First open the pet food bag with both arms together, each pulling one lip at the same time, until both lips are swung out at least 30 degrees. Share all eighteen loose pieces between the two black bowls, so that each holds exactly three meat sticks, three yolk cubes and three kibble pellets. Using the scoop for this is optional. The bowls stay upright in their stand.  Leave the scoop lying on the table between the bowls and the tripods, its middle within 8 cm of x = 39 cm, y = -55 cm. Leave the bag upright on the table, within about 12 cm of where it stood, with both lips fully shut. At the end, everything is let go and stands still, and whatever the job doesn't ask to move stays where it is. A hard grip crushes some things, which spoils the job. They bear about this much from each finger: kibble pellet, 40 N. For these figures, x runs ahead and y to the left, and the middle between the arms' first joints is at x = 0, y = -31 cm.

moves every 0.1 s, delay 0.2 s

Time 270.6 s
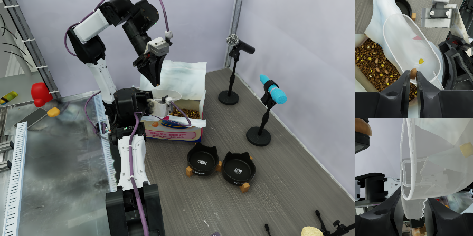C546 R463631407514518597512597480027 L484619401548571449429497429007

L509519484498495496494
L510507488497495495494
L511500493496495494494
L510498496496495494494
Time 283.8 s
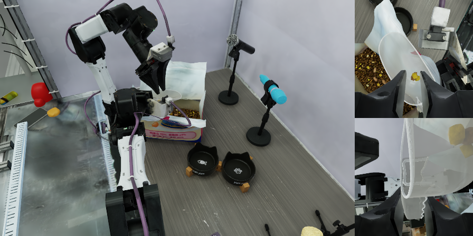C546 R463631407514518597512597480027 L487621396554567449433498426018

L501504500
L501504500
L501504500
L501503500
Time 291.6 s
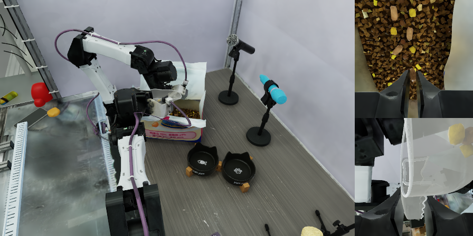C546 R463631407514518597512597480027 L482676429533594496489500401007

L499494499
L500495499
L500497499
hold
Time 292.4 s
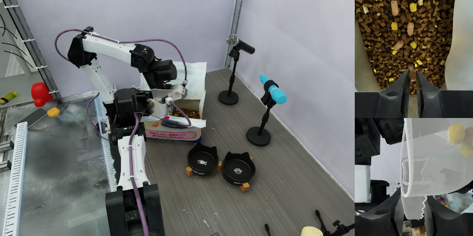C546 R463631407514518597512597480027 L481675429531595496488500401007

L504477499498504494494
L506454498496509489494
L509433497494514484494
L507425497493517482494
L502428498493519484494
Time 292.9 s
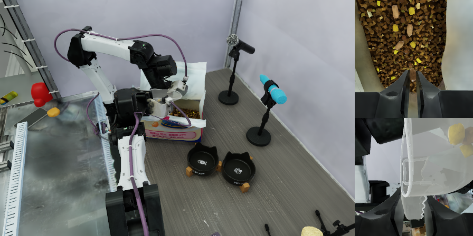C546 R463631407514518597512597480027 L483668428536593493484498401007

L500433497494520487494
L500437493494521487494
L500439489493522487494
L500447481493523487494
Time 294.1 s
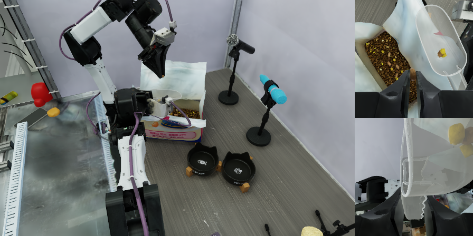C546 R463631407514518597512597480027 L487618411555569453436498423007

L507507478498496498494
L509513483498495496494
L508520482498497496494
L506518481497498496494
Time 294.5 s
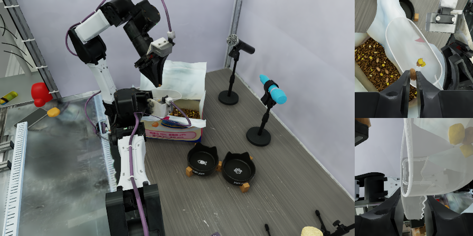C546 R463631407514518597512597480027 L486620401550572452432498426007

L508507486496497495494
L508501490495497494494
L507498493495497495494
L505498495496497496494
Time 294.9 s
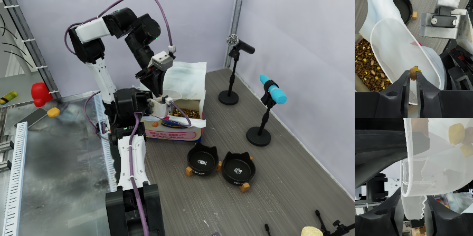C546 R463631407514518597512597480027 L486627398549573452432498427007

L504498495497498497494
L504498495497498497514
L504499495497498497509
L503488495497498497508
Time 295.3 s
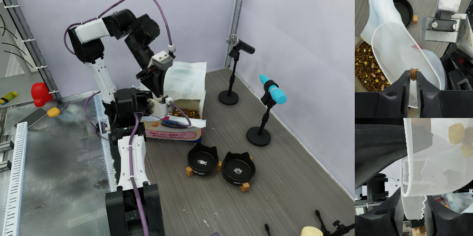C546 R463631407514518597512597480027 L486627397551571452432498426007

L503477496498498498500
L503477496498498498500
L502483497
L498499500
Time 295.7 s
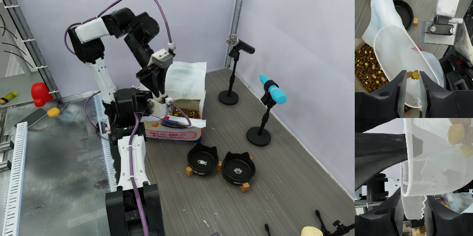C546 R463631407514518597512597480027 L487624396553569451433499426016

L497504500
L499502499
L499501499
L500501499
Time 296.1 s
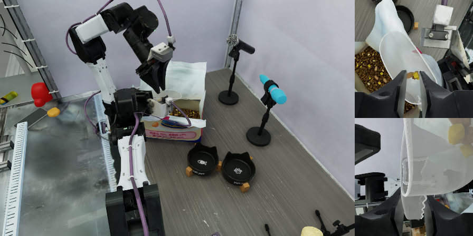C546 R463631407514518597512597480027 L487621396554568451433499426016

hold
hold
hold
L500493513
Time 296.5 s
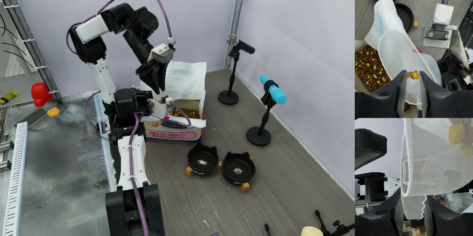C546 R463631407514518597512597480027 L487622396553569451434498425016

L500487527499499499500
L500485532
L498491539499499499500
L493497540
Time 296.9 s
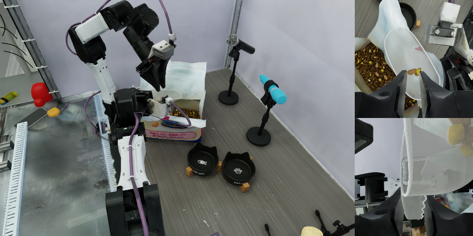C546 R463631407514518597512597480027 L488620400555569453437498423016

L491501543499503500500
L489511541499504500500
L486522534500506501500
L486529527500507502500
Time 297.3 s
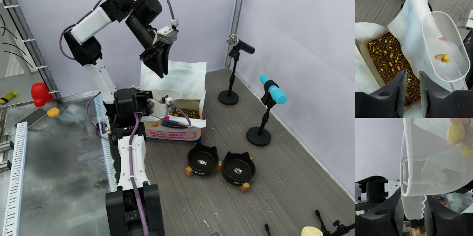C546 R463631407514518597512597480027 L489617415560568457443498418016

L487534519503505506500
L488538514505504509500
L489537508506503510500
L489542507507501511500
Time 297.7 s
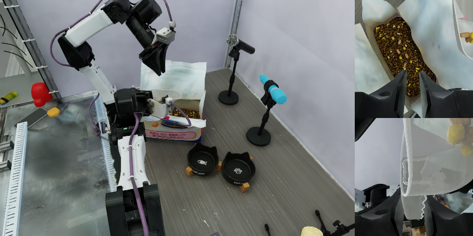C546 R463631407514518597512597480027 L486625426558571459445497416016

L488544507508499511500
L488547508509497511500
L490547506509497510500
L492547505508496509500
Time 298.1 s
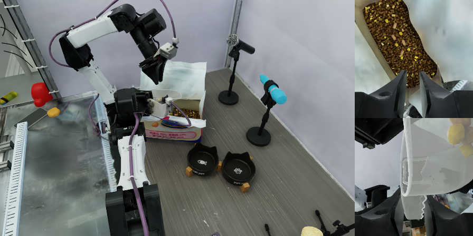C546 R463631407514518597512597480027 L483638427548580464446495416016

L494547505508495508500
L494547505508494508500
L494546505508494508500
L495543504507494507500
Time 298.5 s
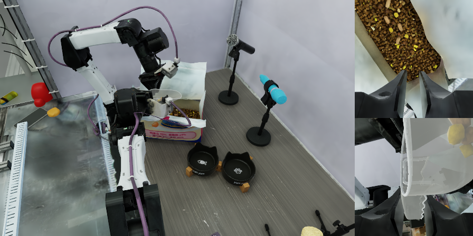C546 R463631407514518597512597480027 L479652429538589473449496414016

L497532503505495505500
L499527503503496502500
L500524502502497501500
L499525502502497502500
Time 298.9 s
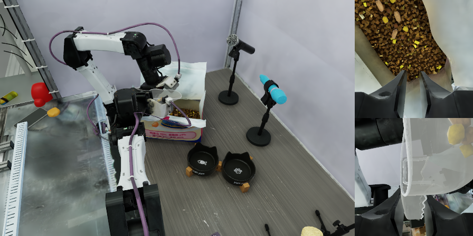C546 R463631407514518597512597480027 L476664429531593481453498412016

L498522501
L499519500
L498517500
L498515500500500501500
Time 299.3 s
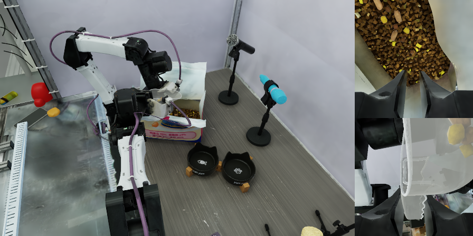C546 R463631407514518597512597480027 L476670430529594483455498411016

L498513500
L497514500501500501500
L496515500
L496512501
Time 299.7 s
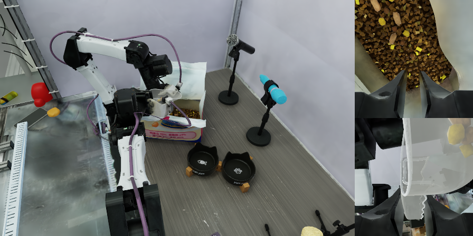C546 R463631407514518597512597480027 L477673430529594484455499411016

L497509501
L497507501
L496507501
L496507501
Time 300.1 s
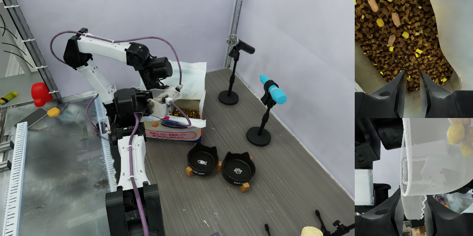C546 R463631407514518597512597480026 L476674430529594485455499411016

L495507501
L496505501
L498503501
hold
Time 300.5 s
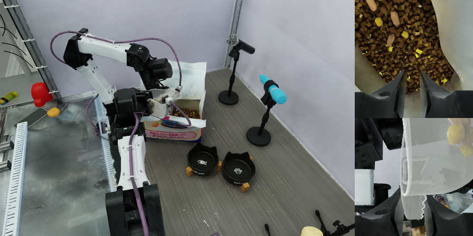C546 R463631407514518597512597480026 L476676430528595485455499411016

hold
hold
hold
L502507500
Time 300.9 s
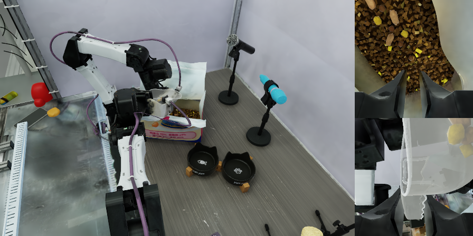C546 R463631407514518597512597480026 L476676430528595485455499411016

L503512500
L505515500
L506514500
L507512500
L506511501
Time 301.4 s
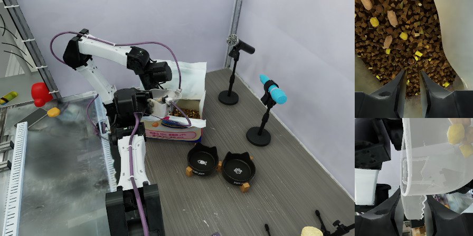C546 R463631407514518597512597480026 L475679430528595485455499411016

L505511501
L504509501
L503507501
L502505501
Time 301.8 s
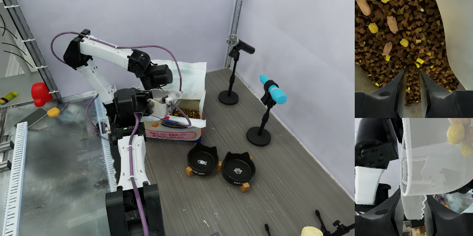C546 R463631407514518597512597480026 L476682430529595485456499410016

L502504501
L502504501
L501504501
L501504501
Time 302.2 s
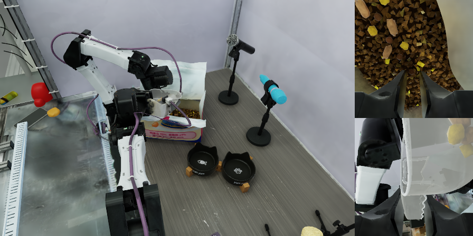C546 R463631407514518597512597480026 L477683430529594485456499410016

L501504501
L501504501
L501503501
L500503501
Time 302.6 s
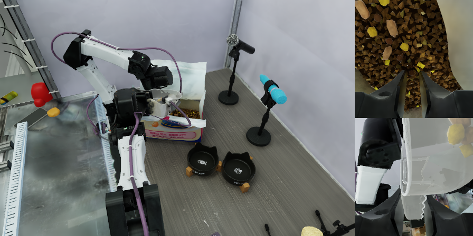C546 R463631407514518597512597480026 L477684430529594485456499410016

hold
hold
hold
L500500501500500500484
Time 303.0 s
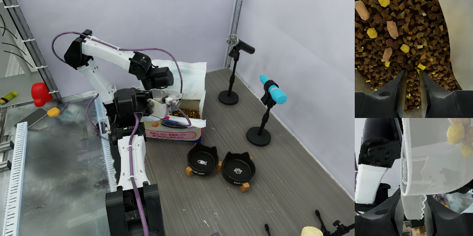C546 R463631407514518597512597480026 L477685430529595485456499410016

L500500501500500500484
L500500501500500500491
L499500500500500500495
L499500500500500500495
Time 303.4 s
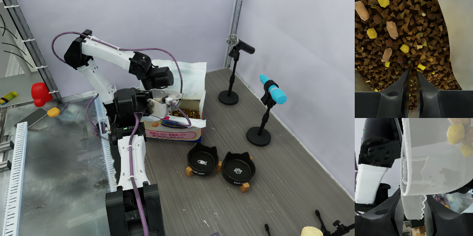C546 R463631407514518597512597480026 L477685430529595484455499411006

L499501500500500500495
L499494500
L499488500
L500474500
L500460500
L501462500
L499475500
L494491501501500503495
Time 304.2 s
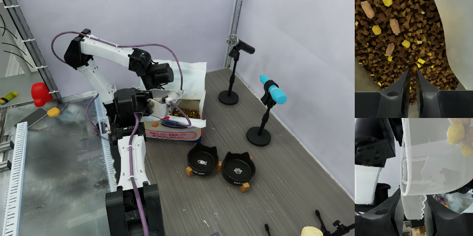C546 R463631407514518597512597480026 L478679430530594484455499411006

L494495501501500503495
L497494500
L499493499
L500493499
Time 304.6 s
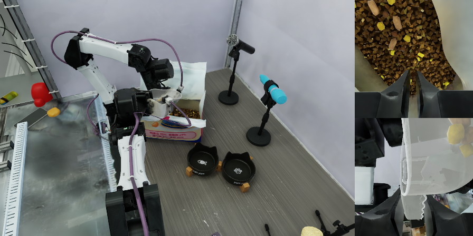C546 R463631407514518597512597480026 L477676430528595485455499411006

L501494499
L501497499
hold
hold
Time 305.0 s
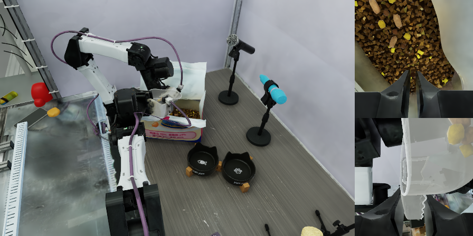C546 R463631407514518597512597480026 L477675430528595485455499411006

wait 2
L504478499496501495495
L508456498493504490495
L511436496490506486495
L509429495488508484495
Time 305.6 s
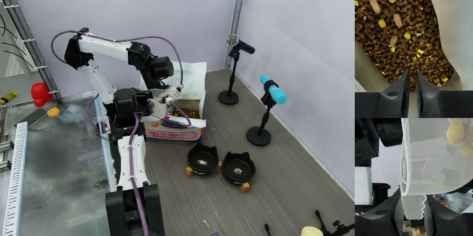C546 R463631407514518597512597480026 L478672430529594484455499411006

L504431493488510486495
L502434492488511488495
L502435488487512488495
L503437485487513487495
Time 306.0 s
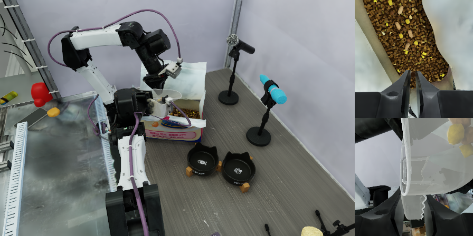C546 R463631407514518597512597480026 L484649430546585475452500412006

L502443477487514487495
L502446470487514487495
L501459460490513492495
L501470453493511497495
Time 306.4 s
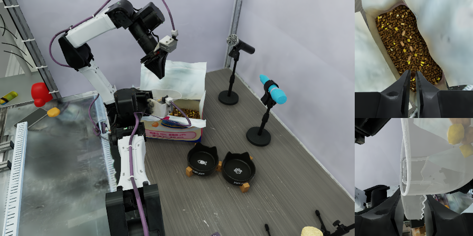C546 R463631407514518597512597480026 L486628428557573463446500416006

L499481449496508501495
L500490453498503502495
L501496457
L502498458499497501495
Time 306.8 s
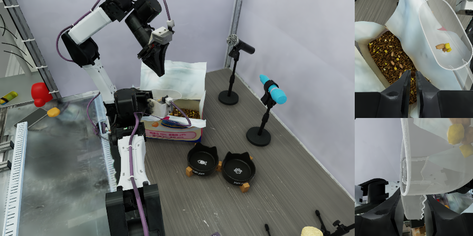C546 R463631407514518597512597480026 L487618413555568451434499425006

L505507465498496500495
L509513473497495498495
L510519481497495497495
L509519485497496497495
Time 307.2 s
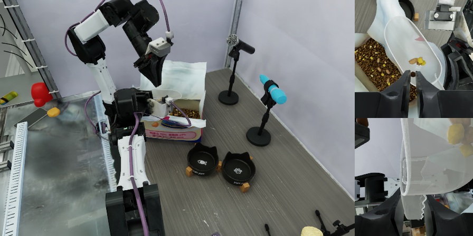C546 R463631407514518597512597480026 L485620401550571451431498428006

L508507488496497495495
L507500491495498494495
L506498493495498495495
L504498494496499496495
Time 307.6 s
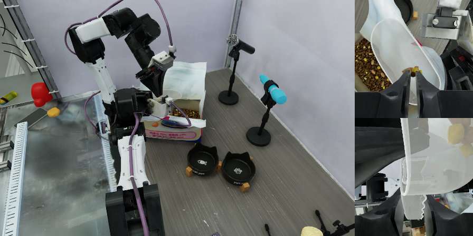C546 R463631407514518597512597480026 L486627398550573453433498426006

L504498495496499497495
L504498495497499497514
L503499495497499497508
L503488495497499498506
